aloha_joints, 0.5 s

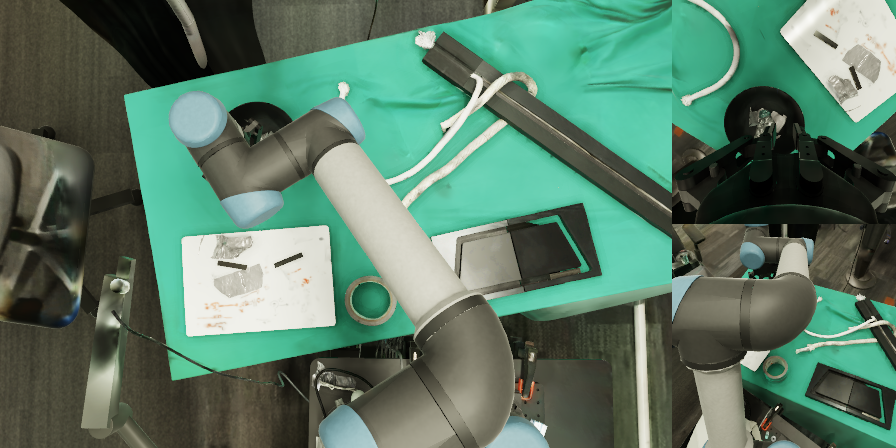R joints -145 -60 83 -111 -93 162, 478 478 121, 1 -6 -100, -80 60 -4, 25. Camera 260 294 1218, 10 1 -99, 4 -100 -1
[-2.536, -1.053, 1.447, -1.934, -1.623, 2.828, 0.29]

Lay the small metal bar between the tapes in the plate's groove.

[-2.387, -1.164, 1.747, -2.123, -1.621, 2.607, 0.20]
